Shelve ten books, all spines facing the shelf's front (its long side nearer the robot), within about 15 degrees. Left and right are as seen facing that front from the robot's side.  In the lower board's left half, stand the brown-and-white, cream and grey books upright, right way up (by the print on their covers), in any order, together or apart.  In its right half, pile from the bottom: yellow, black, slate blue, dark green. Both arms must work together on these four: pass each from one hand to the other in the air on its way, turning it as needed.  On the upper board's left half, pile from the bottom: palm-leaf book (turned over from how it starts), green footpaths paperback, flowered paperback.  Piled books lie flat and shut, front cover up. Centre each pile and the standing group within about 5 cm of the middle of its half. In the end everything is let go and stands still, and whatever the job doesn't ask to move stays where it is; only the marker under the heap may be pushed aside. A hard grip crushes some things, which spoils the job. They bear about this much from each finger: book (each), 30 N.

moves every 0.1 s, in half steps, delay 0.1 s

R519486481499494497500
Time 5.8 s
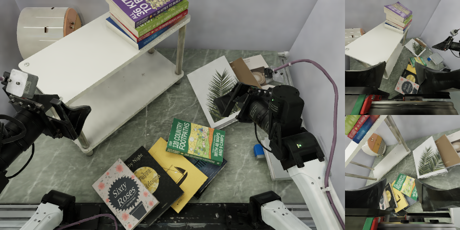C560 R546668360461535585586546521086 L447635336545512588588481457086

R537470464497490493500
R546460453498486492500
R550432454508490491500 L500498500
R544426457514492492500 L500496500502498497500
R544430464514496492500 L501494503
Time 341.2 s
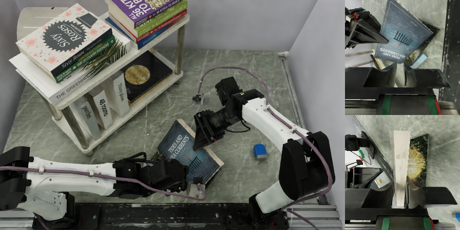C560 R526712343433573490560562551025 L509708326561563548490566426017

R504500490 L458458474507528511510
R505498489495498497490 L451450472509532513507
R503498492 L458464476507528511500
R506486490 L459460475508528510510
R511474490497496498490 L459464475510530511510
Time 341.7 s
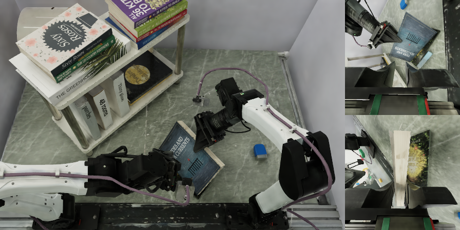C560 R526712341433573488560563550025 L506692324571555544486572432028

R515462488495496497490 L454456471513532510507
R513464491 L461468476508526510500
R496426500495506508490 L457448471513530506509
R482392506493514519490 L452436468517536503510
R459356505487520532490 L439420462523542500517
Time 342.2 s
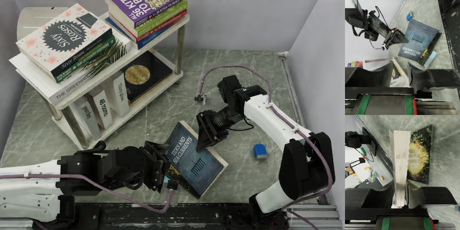C560 R528706340433573485561565546025 L502676321582544537482580443045

R437336499482524541490 L429402458528544494510
R425330484476522546490 L423410457529542492510
R443370478479516537490 L446464466521532504500
R439366474477514537490 L450478464520532505500
R439358476475514541490 L447478460524532503500
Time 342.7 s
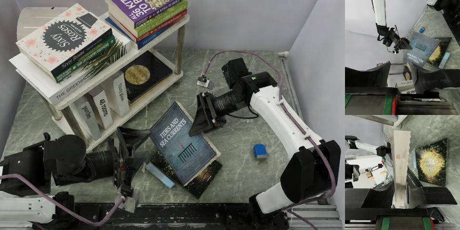C560 R520686342420558488553579532025 L490652316594522527491591460058

R430334480473514547490 L437462454527534498500
R446356485486510541490 L450476459521528501500
R453350485488506542490 L450468455522528495500
R458346484485504543490 L455466451523530493500
R457324482481504545490 L465464462525524494500
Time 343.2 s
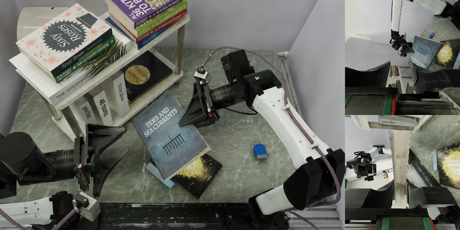C560 R511668340410542488540591514025 L479637310598505517500597476058

R467352482490500539490 L474478470517518499500
R470338476489498540490 L478464472517516496500
R476326471489498540490 L508464479518516497500
R482356477493498534490 L515480488514512500500
R485338472495496535490 L536470487515516498500
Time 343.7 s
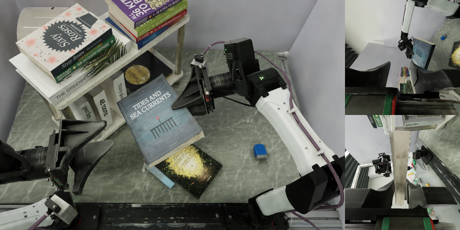C560 R505648339404523487524597497025 L473624308599491513511599490058

R489358465500494531490 L539496494508514505500
R487372464502494527490 L534508495505512508500
R491394461507496523490 L524520496501510510500
R496410465512498519490 L514526492498508511500
R497420470514500516490 L512530496498506511500
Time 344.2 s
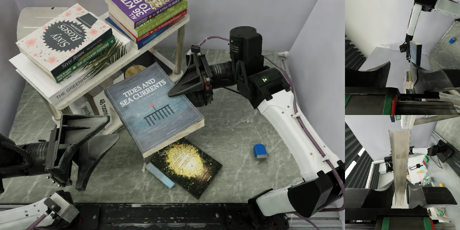C560 R502632336402511482513598487025 L476618307599485507515599496058

R498428473517502515490 L513532499497504512500
R497430475517502515490 L512532500497504512500
R498434477517504515490 L511532502495502511500
R499438478517504515490 L510530504495500511500
R500442477519504514490 L510526504496500510500
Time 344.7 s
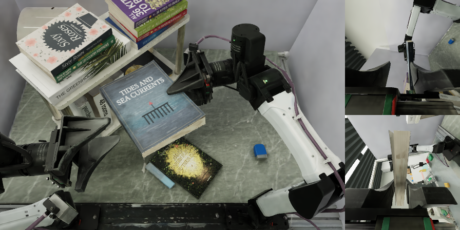C560 R501628334402507479511598484025 L476619306599487505513599496058

R500446474520504513490 L508520505496500507500
R500450477520504513490 L507514504
R500454481520506510490 L503506502
R502454485520506510490
R501456487520508510490 L497494501
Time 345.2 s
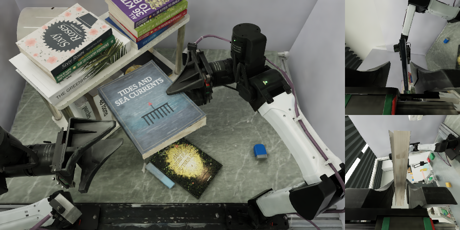C560 R501626333403506478510598485025 L478622306599491505509599495058

R501458487520508510490 L497494501
R500462488518508509490 L498494499
R500462488518508509490 L498494499
R500468496515508510490 L498494499
R499482502510508506490 L497494501
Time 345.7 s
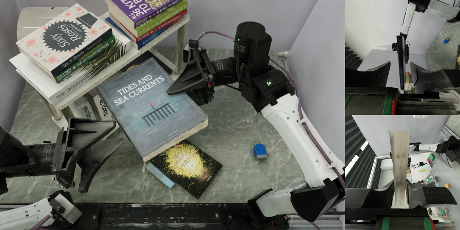C560 R501622330402504478507599491025 L478622306599491505509599495058

R496496510503506502490 L497494501
R493508515 L498494499
R493514515495502497490 L498494499
R494512513495502497490 L498496499
R494512510495500497490 L497496501
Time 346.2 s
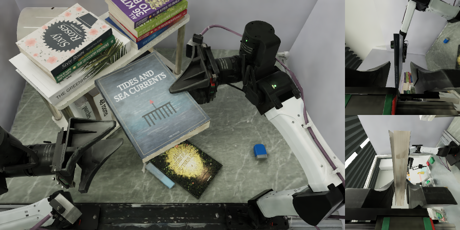C560 R502619329402502481503600496025 L478622306599491505509599494058

R495512508495500497490 L498496499
R496512507495500497490 L498496499
R498508503 L498494499
R500506500 L498496499
R501504498 L498496499
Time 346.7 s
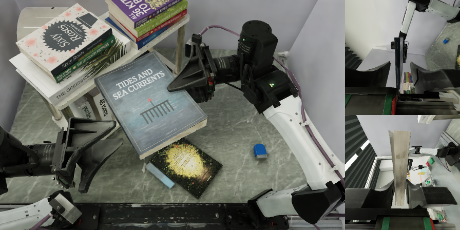C560 R501620331402503482504600494025 L478622306599491505509599494058

R501504498 L498496499
hold
hold
hold
hold
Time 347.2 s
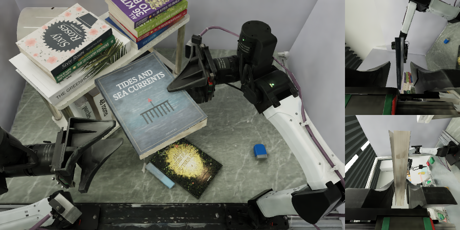C560 R501620331402503482505600493025 L477622306599491505510599494058

L504498498502506504500
L509496494502512508500
L515484510503504507500
L524480522502498504500
L537496523501498506500
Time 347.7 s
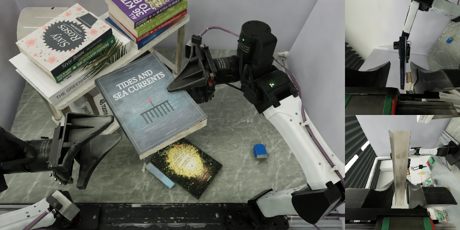C560 R501620331402504482505600493025 L478618308599490505510599496058

L539504520
L536500513
L525496509
L519496512504496500500
L516496512504496500500
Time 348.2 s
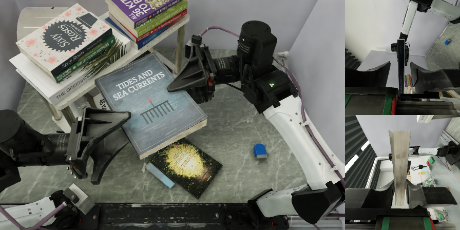C560 R501620331402504482505600493025 L484619309600493503507600494058

L517500511503498502500
L519500507
L520502505502500504500
L514498504
L507496504504498500490
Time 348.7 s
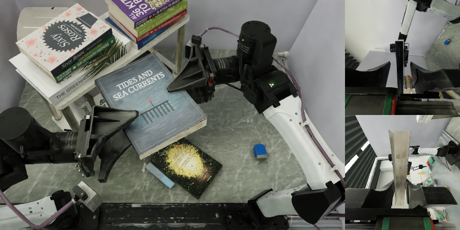C560 R501621331402504482505600493025 L488620310600494503506600493058

L502494504503498499490
L499494502504498498481
L499496502504498498481
L499496502503498499481
L499498502503498499481
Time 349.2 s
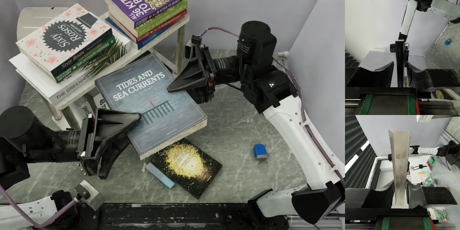C560 R501621331402504482505600493025 L488619311600494503506600494033

L499500502502500501481
L499498502503500499483
L499496502503500499485
L501496498503500499490
L501496498503500499490
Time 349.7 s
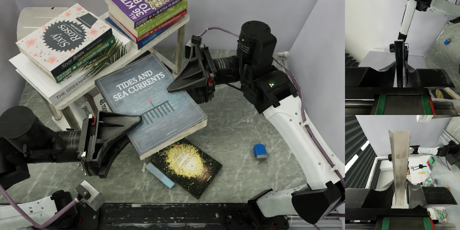C560 R501620331402504481505600493025 L488620311600495503505600494022

L500496500503500499490
L499496502
L499496502
L500496500
L500496500
L500496500
L501496498
L500496500
L500496500
L499496502
hold
L499496502
hold
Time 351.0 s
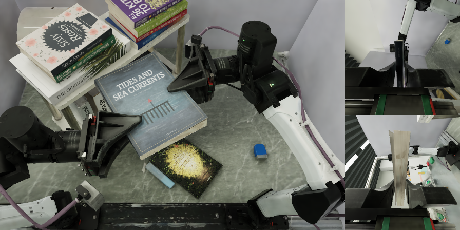C560 R501620331402503482505600494025 L488620311600495503505600494022

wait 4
R501502498498498499531 L500496500
R502502497498498499531 L500496500
R523504498498494499526 L499496497
R542506500497490498500 L493490496
R567512509497492498500 L490486494501500494490
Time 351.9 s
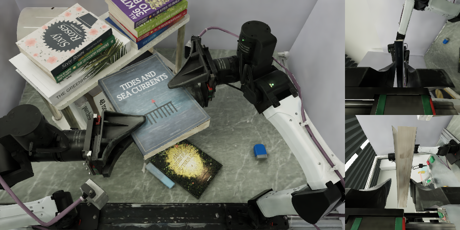C560 R502621330402503479505600493055 L490621311600497503503600493022

R584514517496494500500 L492488497
R572518524506502499500 L490514494496502510490
R554520527515506498500 L490542494490502524490
R525548528517506492506 L487536499485502535490
R508582533511506486506 L486526508482500541490
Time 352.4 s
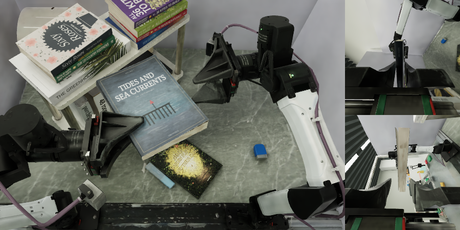C560 R515622335402505483506600497056 L488622310600502503498600491022

R499606532507506481504 L483510513482498541490
R499614532508506476506 L488516516481498542490
R502618532509506475506 L489532510478498547490
R502624532508506472500 L484538507475500548490
R502602527505504477500 L486540500478502538490
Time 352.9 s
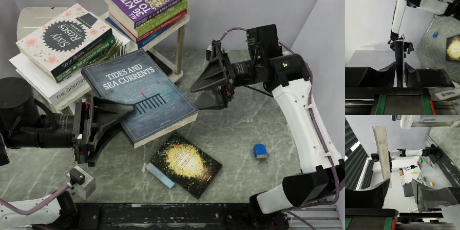C560 R514636338402515484515599501066 L484616314598518508483597485022

R507600526508502476505 L484542507479498537490
R512600526509500475505 L487548509478498536490
R515614528508498472500 L484536511478496536490
R515596526504500474500 L487530509480496528490
R520598524504498474506 L497536517481494526490
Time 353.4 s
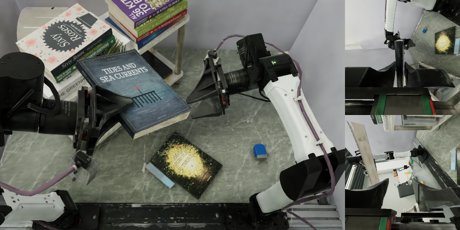C560 R515652342405528486527596505071 L483616319593535511468592476022

R527598521505496473506 L503542525479492527490
R532608525505494470500 L505538541480486525490
R528594520501496475500 L504532538483486523490
R533594518503494473505 L516544546483484520490
R539594517504492472505 L525550551482480517490
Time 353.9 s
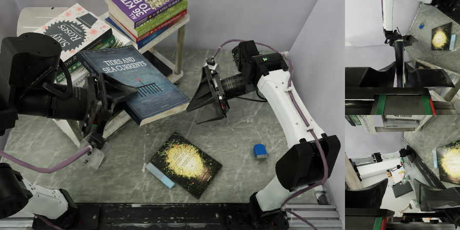C560 R519667346410542485541591510078 L485617325588545514461586468022

R546602521505490470500 L537552565482476514490
R539588517500492474500 L534546559483478513490
R543590515500490474505 L545552561485476509490
R548588514500488474505 L548558558486474508490
R556598516499486471500 L552562561487470506490
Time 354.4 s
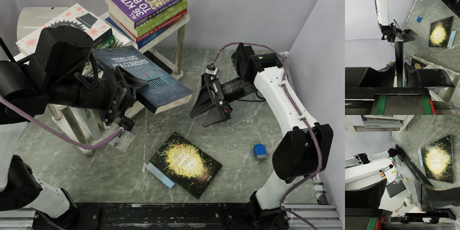C560 R525680350417554484552584517085 L490626336581554522458580458022

R549584512497488475500 L540544546492474502490
R551584508497488475500 L539542543494470499490
R555582506499486476500 L540554542496466500490
R565590510498484473500 L543572541493462503490
R555580506496486476500 L529554532494468501490
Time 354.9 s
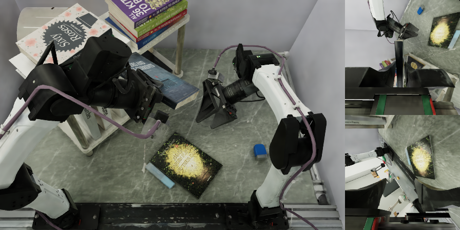C560 R531692354425564482560577522086 L498636342576558530461577450022

R558580505494486475500 L520544529499466497490
R561578505495484474500 L518544528502462497490
R569586510496482472500 L522564525503460499490
R560574507496486476500 L513554517500466500490
R561574508498484477500 L509546520504464498490
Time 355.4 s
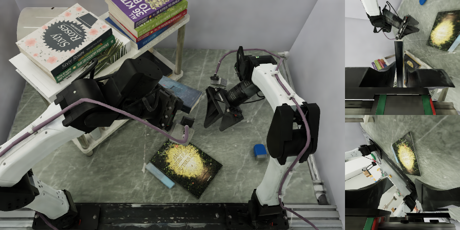C560 R540705357436573478569568526086 L505648345568561541466576444022

R566574508498484477500 L507540523506460494490
R574584511497482475500 L511552524508458495490
R562574506495484478500 L506546518506464499490
R562574506495484478500 L505548522506462499490
R563572504494484480500 L511552528508458498490
